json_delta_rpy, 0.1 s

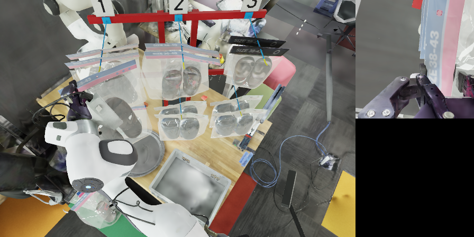R 700 353 854, 99 11 -12, -9 -24 -97, 41. Camera 190 140 1439, 49 -12 -86, -22 -98 1

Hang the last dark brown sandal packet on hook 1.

{"arm": {"position": {"x": 1.3, "y": -0.8, "z": 0.2}, "grip": 0.00}}
